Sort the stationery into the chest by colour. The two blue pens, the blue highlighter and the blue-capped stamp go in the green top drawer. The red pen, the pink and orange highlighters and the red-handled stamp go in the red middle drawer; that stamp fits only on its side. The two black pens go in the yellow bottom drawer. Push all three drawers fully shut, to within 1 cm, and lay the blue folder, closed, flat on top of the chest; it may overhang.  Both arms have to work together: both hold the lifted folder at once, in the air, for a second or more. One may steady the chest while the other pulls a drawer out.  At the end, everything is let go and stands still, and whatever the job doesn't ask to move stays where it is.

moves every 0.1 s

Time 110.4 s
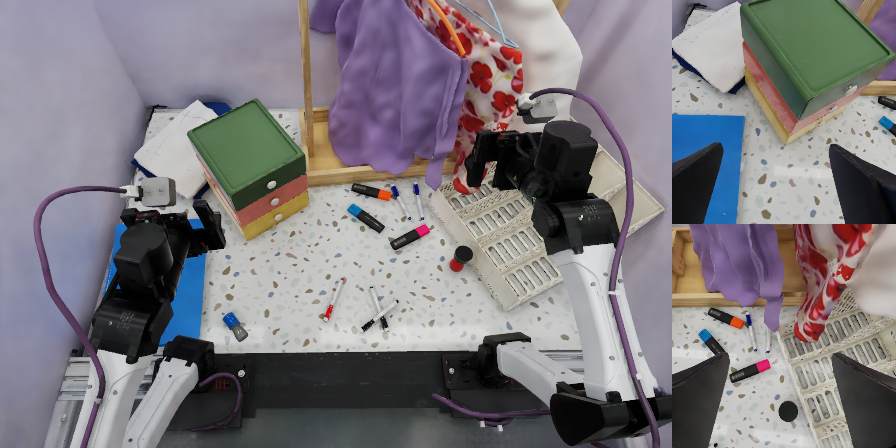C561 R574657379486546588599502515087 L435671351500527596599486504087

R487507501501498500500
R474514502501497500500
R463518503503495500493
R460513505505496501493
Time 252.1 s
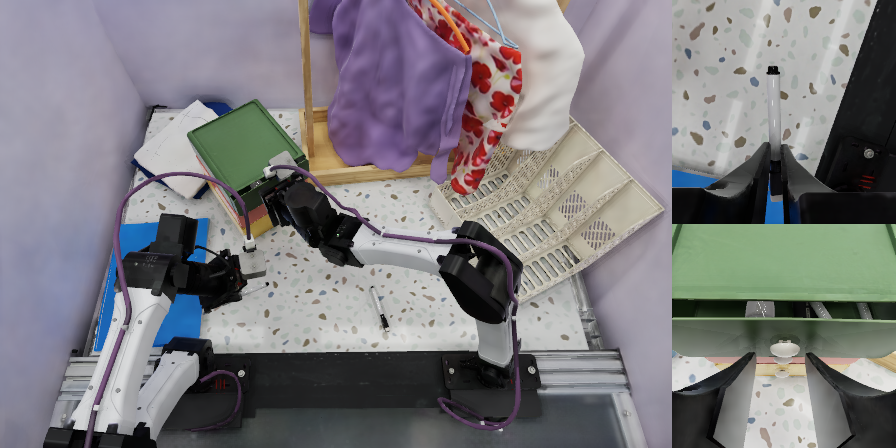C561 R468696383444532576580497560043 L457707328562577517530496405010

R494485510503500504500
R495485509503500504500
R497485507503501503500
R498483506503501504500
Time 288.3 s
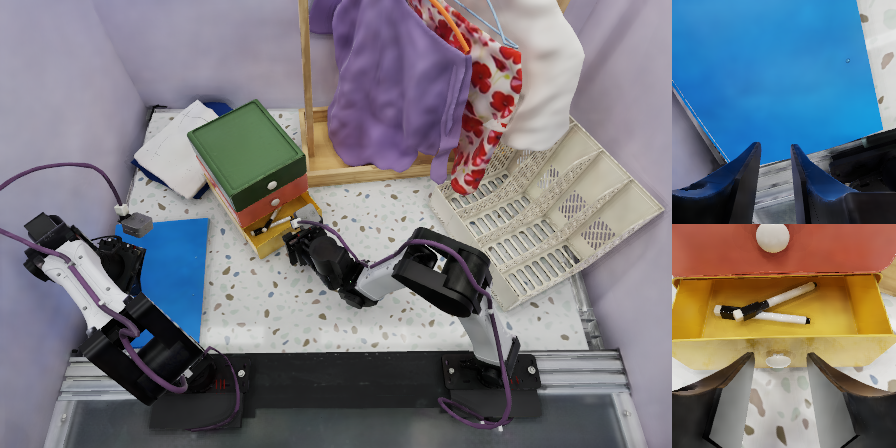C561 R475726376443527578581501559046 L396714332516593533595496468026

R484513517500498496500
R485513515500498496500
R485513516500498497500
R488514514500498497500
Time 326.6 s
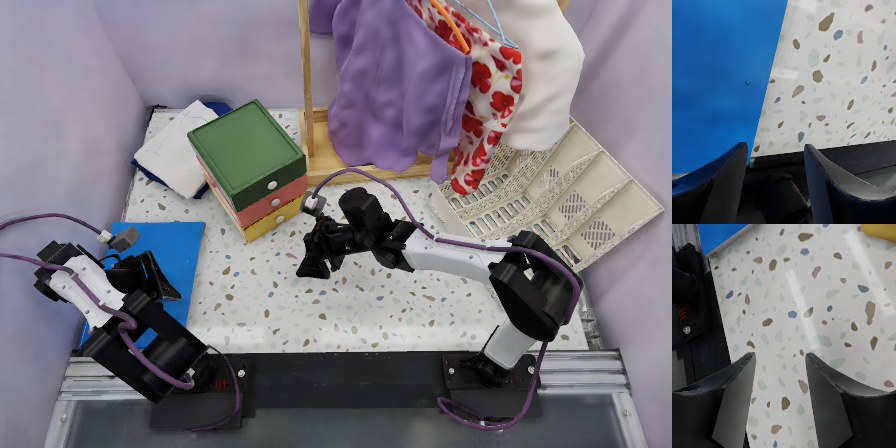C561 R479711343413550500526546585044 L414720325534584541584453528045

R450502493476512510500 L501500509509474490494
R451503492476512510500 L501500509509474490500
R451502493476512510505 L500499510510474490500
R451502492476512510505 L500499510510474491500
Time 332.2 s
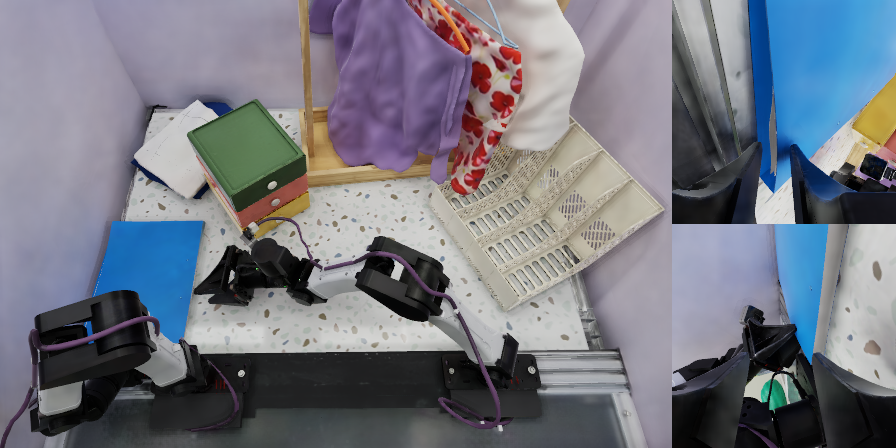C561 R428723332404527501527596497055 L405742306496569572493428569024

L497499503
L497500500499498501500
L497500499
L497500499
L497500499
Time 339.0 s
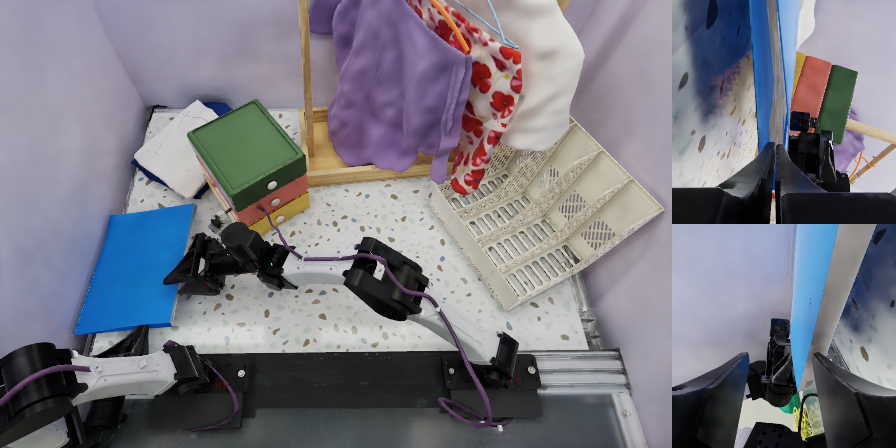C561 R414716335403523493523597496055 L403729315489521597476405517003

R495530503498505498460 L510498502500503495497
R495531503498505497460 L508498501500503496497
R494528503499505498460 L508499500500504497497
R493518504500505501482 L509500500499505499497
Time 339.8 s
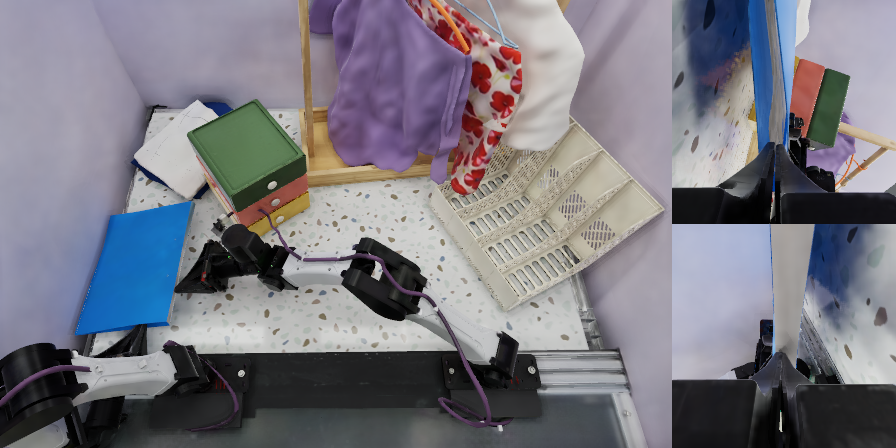C561 R414721334404526492527596495000 L403728315487520597472405515003

R493512504501505502500 L510502500499505500497
R493512504501505502500 L510502500499505500497
R493512504501505502500 L510502500499506500497
R493512504501505502500 L510502500499505500497
R493512504501505502500 L510502500499505500497
R493512504501506502500 L510502500499505500497
R493512504501506502500 L510502500499505500497
R493512504501506502500 L510502500499505500497
R493512504501505502500 L510502500499505500497
R493512504501505502500 L510502500499505500497
R493512504501506502500 L510502500499505500497
R493512504501506502500 L510502500499505500497
R493512504501506502500 L510502500499505500497
R498510504501506502500 L510502500499505500497
R503507504501506502500 L510502500499505500497
R507505503501505502500 L510502500499506500497
R512503503500505501500 L510502500499505500497
R511502503500505500500 L509501499499505499497
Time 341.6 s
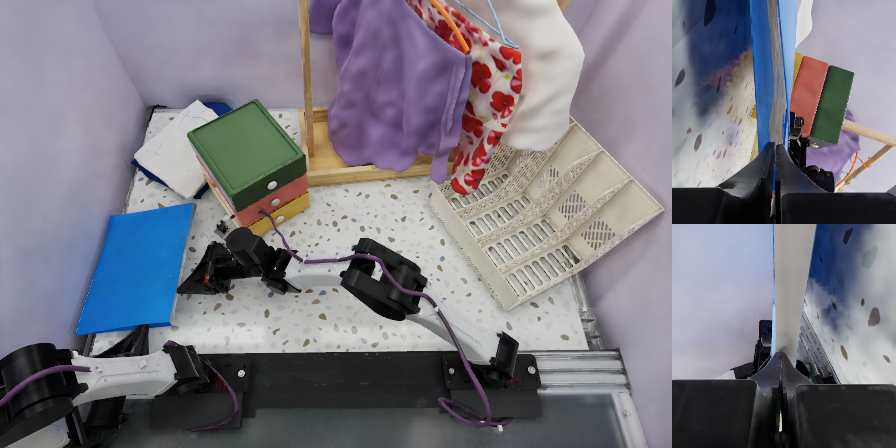C561 R416722335403524494525597495000 L404728315489520597474405517003

R512498502500504499520 L506500500499504498497
R512496502499503500520 L503499500
R513496501499502500518 L502499500
R515500500499501499540
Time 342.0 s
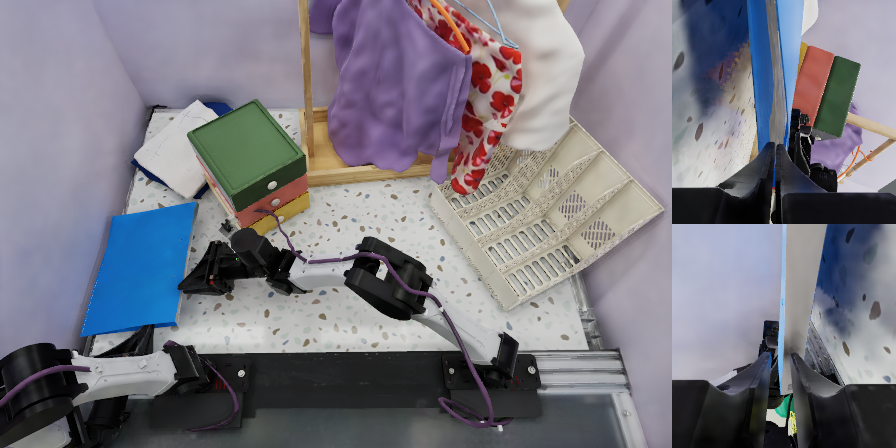C561 R418720335403524496524597496024 L407728315494521598473406519003

R515502500498501499540 L497499501
R516502499498500498537 L495499501501497500497
R514502499498500498512 L492500501501496502497
R512499500499500499507 L490501500501495503497
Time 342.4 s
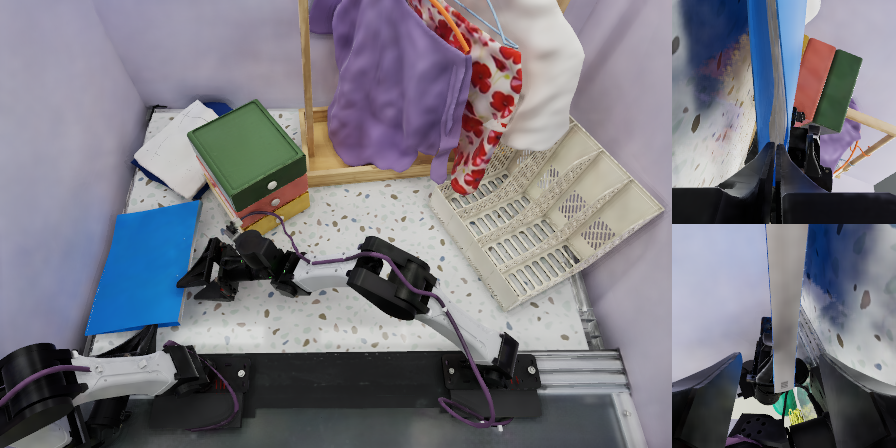C561 R420721334403525496525597495067 L409728315497521598471406519004

R509498501 L490501500500495503497
R508499501 L490501500500496503497
R508500501 L491501500500496503497
R508501501 L491501500500496503497
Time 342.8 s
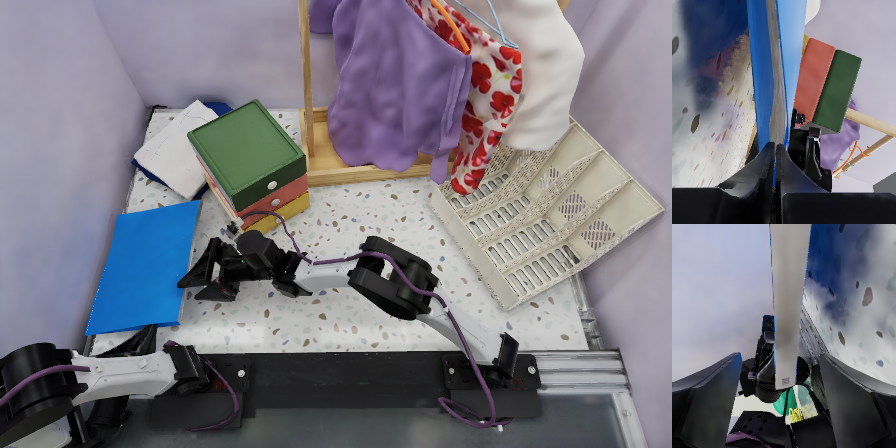C561 R421721334403524496525597495067 L409727315496521598470406519003

R506501502 L491501500500496503497
R504499502 L492501500500496503497
R502499501 L493501499500497503497
L495501499
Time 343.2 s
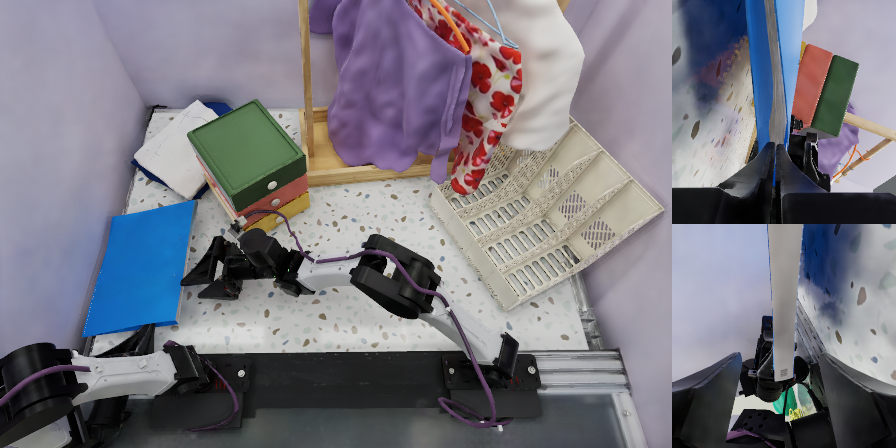C561 R422720335403525497525597495067 L407728315494521598471406518003

L497501499
L498501499
hold
hold
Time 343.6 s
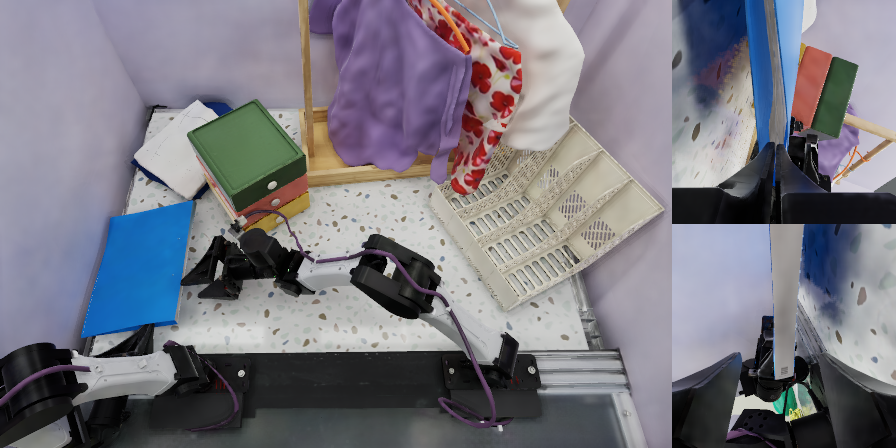C561 R422720335403525497525597495067 L407728315493521598471406518003

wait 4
R496502498
R492503498
R489504498
R486504500
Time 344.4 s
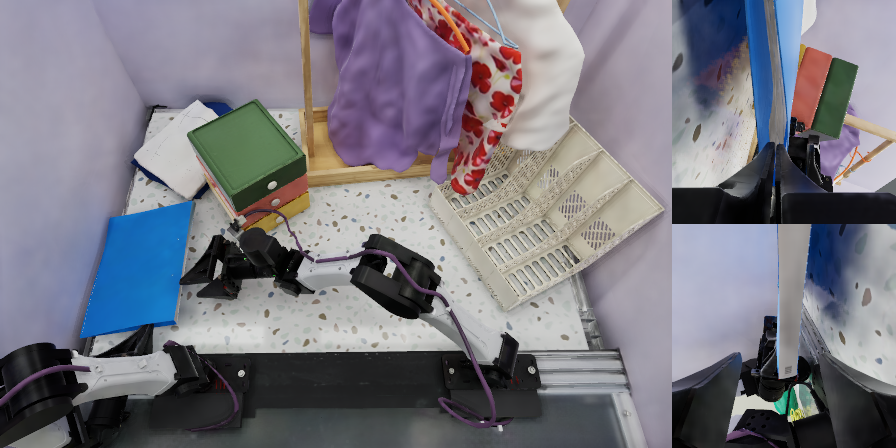C561 R422718335403523497523597495067 L406728315493521598472406518003

R484508500
R484518498498500497500
R484529496498500495500
R484536494497500493500
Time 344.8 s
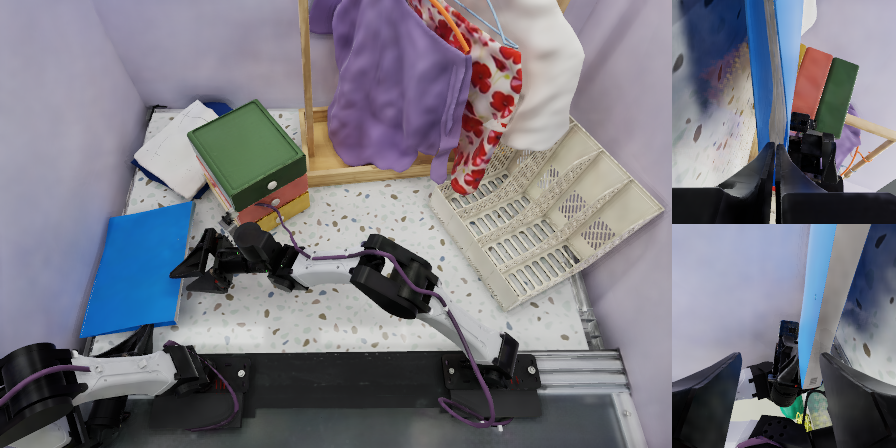C561 R418714337402519498519598497067 L406728315493521598472406518003

R488535493497500493500
R489532494497500494500
R489529495498500494500
R488527496498500495500
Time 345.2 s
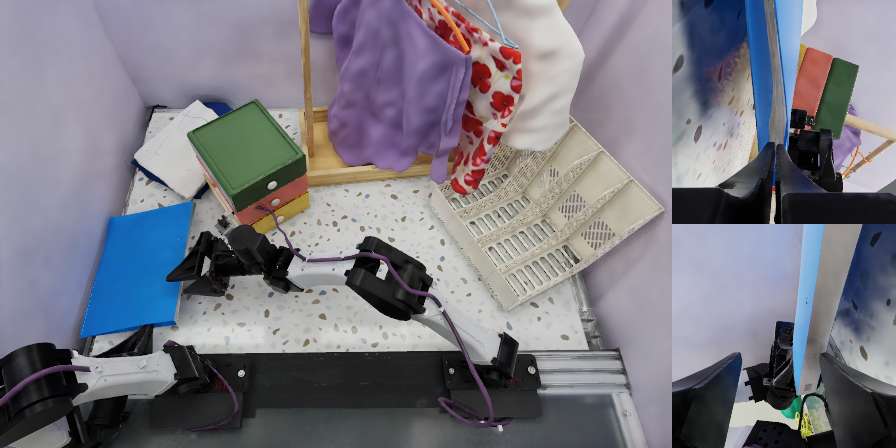C561 R416716335402520496521598495067 L406728315492521597473405518003

R487528496498501495500
R486528497499501496500 L502499501
R485527497500502496500 L503498501
R487526497500502496500 L505498501501501497497
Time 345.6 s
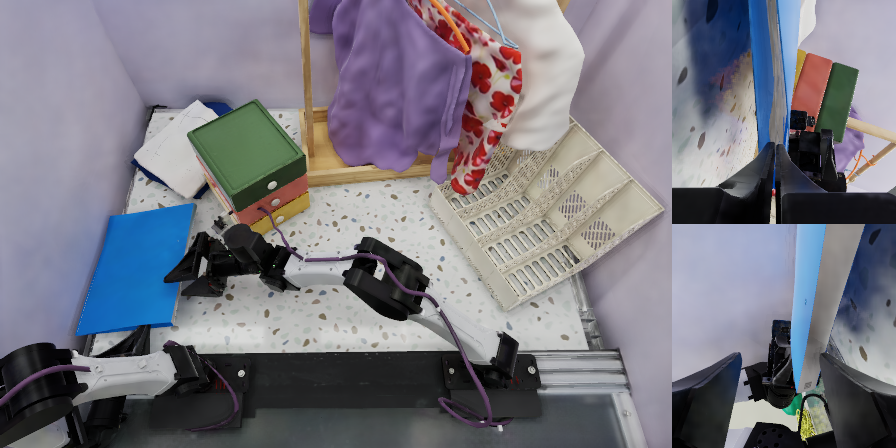C561 R414717335403522494522597494067 L404728315489521597475405518003

R489526497500503496500 L507498501500502496497
R490526498500503497500 L508498501500503496497
R490526498501503497500 L508498501500503496497
R490526497501503497500 L508498501500503496497
R490525498501503497500 L508498501500503496497
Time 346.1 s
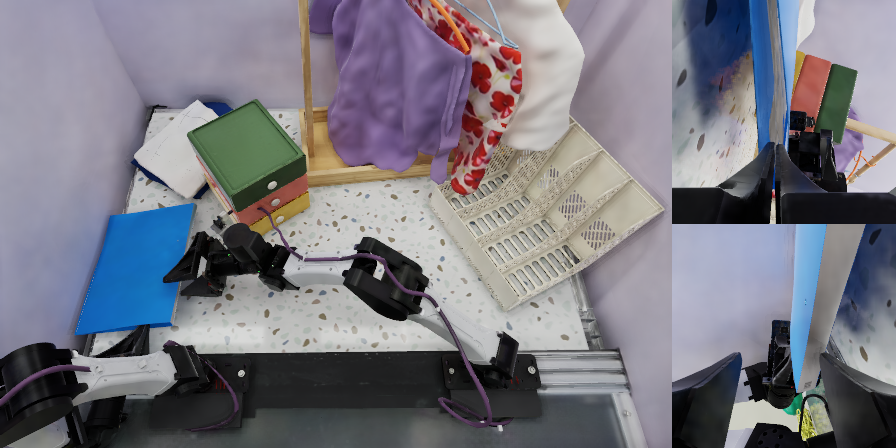C561 R414717335403522494522597494067 L404728315489520597475405517003

R490525498501503497460 L507498501500503496497
R490525497501503497460 L507498501500503496497
R490522498501503498460 L507498500500503496497
R488510498502504501470 L509499500500503497497
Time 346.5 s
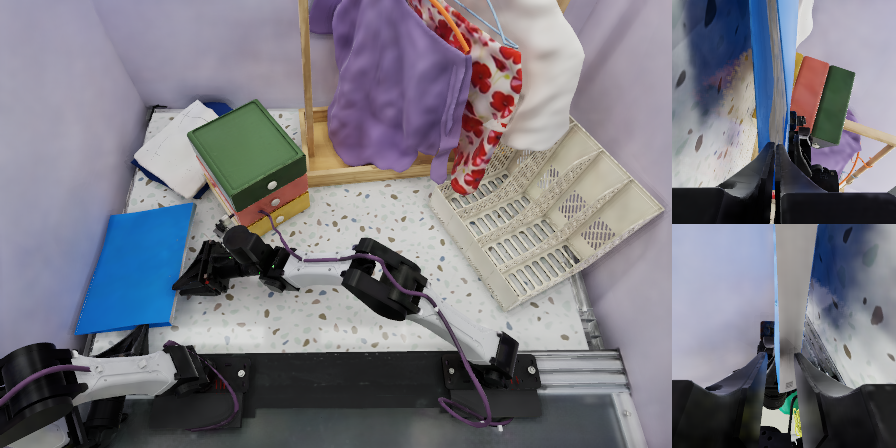C561 R415722335404527493528596492018 L403728315488520597474405516003

R488508499503504502474 L509499501500503497497
R487503499503504504489 L510500500499504498497
R488505499503504503500 L510500501499505497497
R488505499503504503500 L509500500499505497497
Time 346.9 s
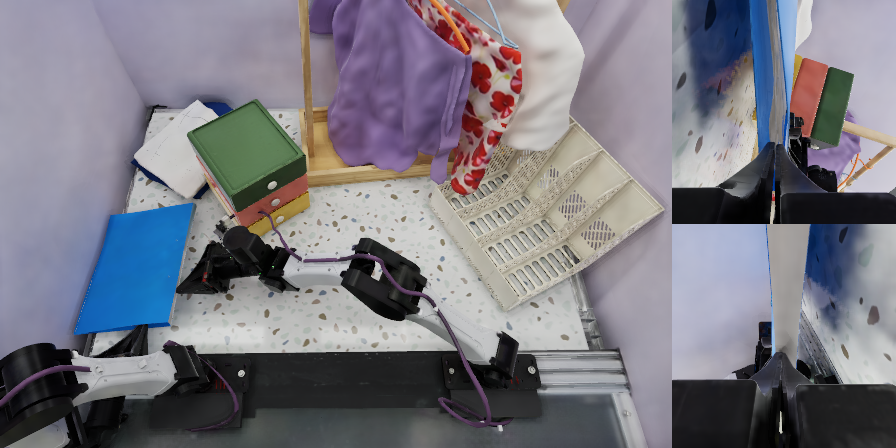C561 R415722335404527493527596492000 L403728315487520597474405516003

R488505499503504503500 L509500500499504497497
R488505499503504503500 L509500500499505497497
R488505499503504502500 L510500500499505497497
R488505499503504502500 L509500500499505497497
R488505499503504502500 L510500501499505497497
R488505499503504502500 L510500501499505497497
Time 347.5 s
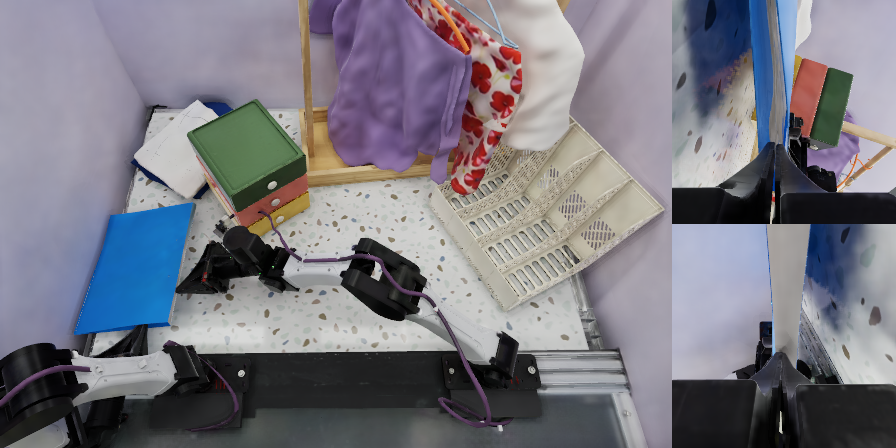C561 R415722335404527493527596492000 L403728315487520597474405516003

R489506499503504502500 L510500500499505497497
R489506499503504502500 L510500500499505497497
R489506499503504502500 L510500500499505498497
R489506499503504502500 L511500501499505497497
R489506499503504502500 L510500500499505497497
R489506499503504502500 L510500500499505498497
R489506499503504502500 L510500500499505498497
R489506499503504502500 L510500500499505497497
R492505499503504502500 L510500500499505498497
R494504499503504502500 L510500500499505498497
R497503498503504502500 L510500500499505498497
R500503498503504502500 L510500500499505498497
R500503498503504502500 L510500500499505498497
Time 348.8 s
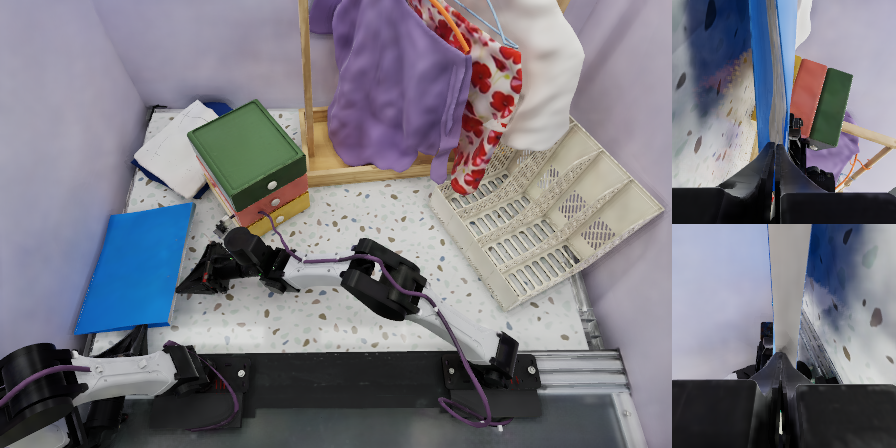C561 R415722335403525494525597493000 L403728315487520597474405516003

R500503498502503501500 L510500500499505498497
R499502498501503499500 L508500500499504498497
R499502498501503499540 L508500500499504498497
R499502498501503499540 L508500500499504498497
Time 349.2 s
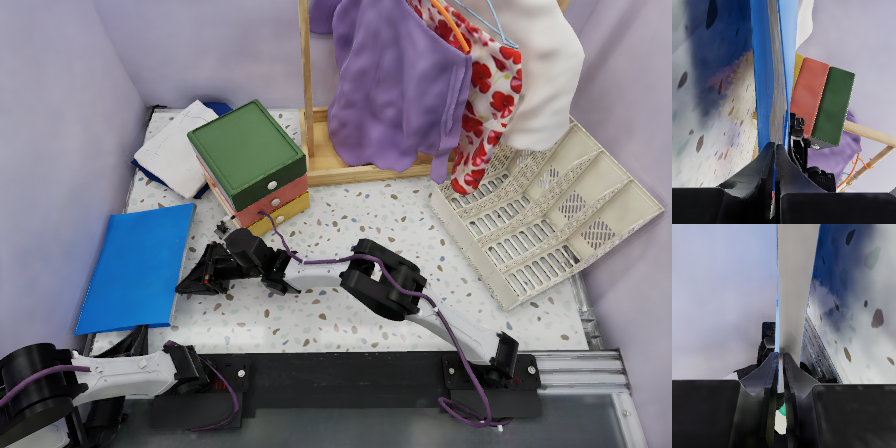C561 R415721335403522494522597494021 L403728315488521597475405517003

R499503498501503498540 L507499500500504498497
R500513497500502496529 L506498501500502496497
R501515497500502495525 L505497501500502496497
R501518497500502495514 L505497501501502495497
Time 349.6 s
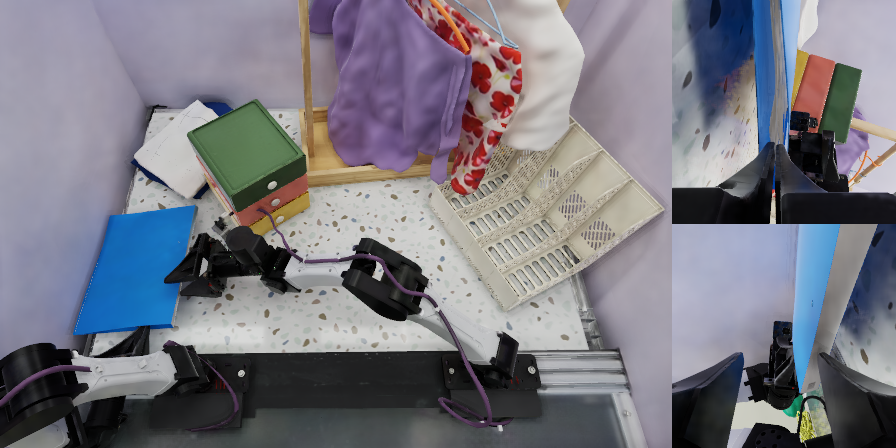C561 R414717335402519495519598495064 L404729314489521597478404519003

R501522497500502493500 L505496501501501494497
R501522497500502493500 L505496501501501494497
R501522497500502493500 L505496501501501495497
R501522497500502493500 L505496501501501494497
R501522497500502493500 L505496501501501494497
R501522497500502493500 L505496501501501494497
R501522497500502493500 L505496501501501495497
R501522497500502493500 L505496501501501494497
R501522497500502493500 L505496501501501494497
R501522497500502493500 L505496501501501494497
R501522497500502493500 L505496501501501494497
R501522497500502493500 L505496501501501494497
R501522497500502493500 L505496501501501494497
R501522497500502493500 L505496501501501494497
R501522497500502493500 L504496501501501494497
R501522497500502493500 L505496501501501494497
R501522497500502493500 L505496501501501495497
R501522497500502493500 L505496501501501494497
R501522497500502493500 L504496501501501494497
R501522497500502493500 L504496501501501494497
R500500500500500500500 L505496501501501494497
L504496501501501494497
L504496501501501494497
L504496501501501495497
L504496501501501495497
L504496501501501495497
L504496501501501495497
L504496501501501495497
L504496501501501495497
L504496501501501495497
L503496501501501495497
L504496501501501495497
L503496501501501496497
R499502499 L503496501501501496497
R499502499 L503496501501501496497
L503497501501501496497
R499502500 L503496501501501496497
R499502499 L503496501501501496497
L503496501501501496497
R499502499 L503496501501501496497
R499502500 L503496501501501496497
R499502499 L503496501501501496497
R504497498 L503497501501501496497
R509492497500502498500 L503496501501501496497
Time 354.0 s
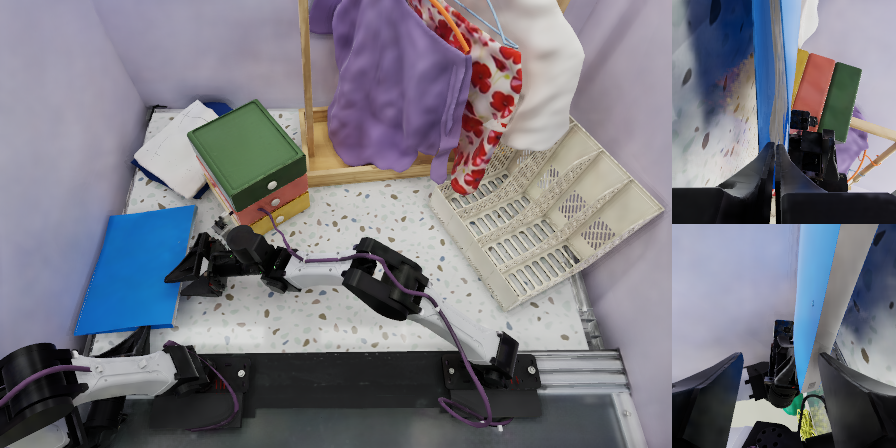C561 R415716335402519494519598495064 L405729314491522597476405519003

R514491495500502496500 L503496501501501496497
R517491492500502495500 L501497501501499497497
R516499491500502494505 L496499501501497500497
R515507489499502493505 L491502501500496503497
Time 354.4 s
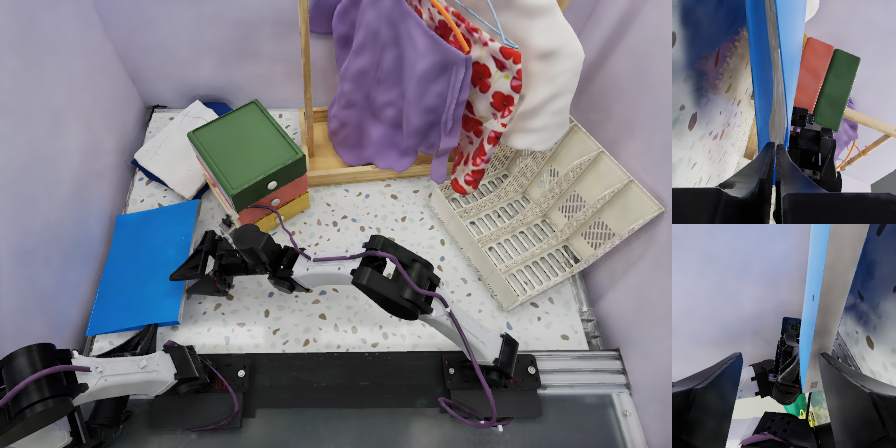C561 R419713335402520497520598494067 L409727315497521598469407519003

R510515489499501494508 L488503500500495505497
R506520490499500495505 L486504500500494506497
R504518493500500496500 L485504499500494506497
R503514497 L486504499500495506497
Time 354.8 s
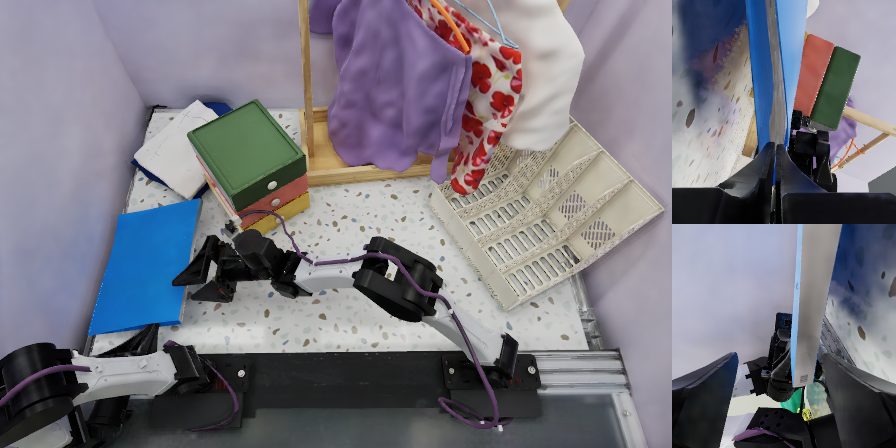C561 R420715333403523498523597494073 L410727315498521598468407519003

R503517498 L487504499500495506497
R502520497500500497500 L487504499500495506497
R502523497500500497500 L489504499500495505497
R501527497500500496500 L491502500500496503497
